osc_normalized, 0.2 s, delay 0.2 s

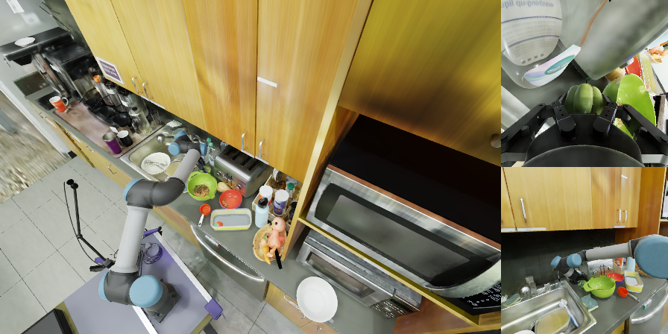R 707 338 56, -2 -65 -76, -64 -58 51, 70. Camera 80 -481 1316, 51 36 -78, 58 -81 0

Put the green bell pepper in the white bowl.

[0.036, 0.052, 0.106, 0.060, -0.072, -0.021, 0.29]
